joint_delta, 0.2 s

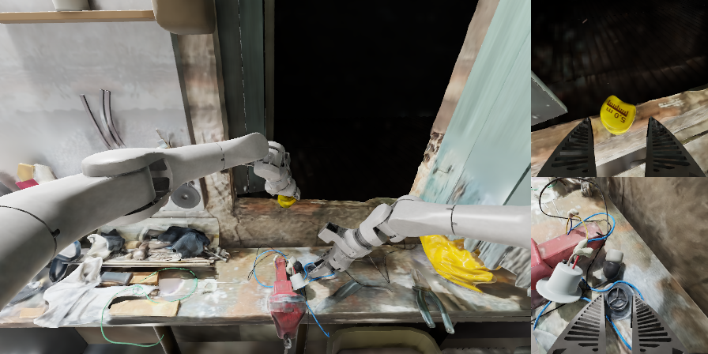R joints 20 -57 -99 -92 56 -31 23, 577 -150 30, 25 43 -87, 87 -50 0, 44. L joints -31 14 88 -62 -110 37 39, 776 -53 218, 63 -20 -75, -31 -95 0, 93. Base. Camera 58 24 699, 88 0 -48, 0 -100 -1

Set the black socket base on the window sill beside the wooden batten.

R497502500503499503499499 L503561478375459496583502 B500500500
